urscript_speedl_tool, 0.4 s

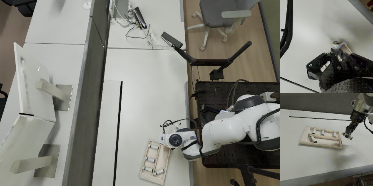R 204 1236 9, 3 100 0, 53 -2 -85, 23. Camera 1325, 0 95 30, 100 0 0

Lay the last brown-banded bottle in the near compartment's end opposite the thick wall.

speedl(in_tool([-0.068, 0.089, 0.068, 0.01, 0.01, -0.07]), a=5)
rq_move(255)
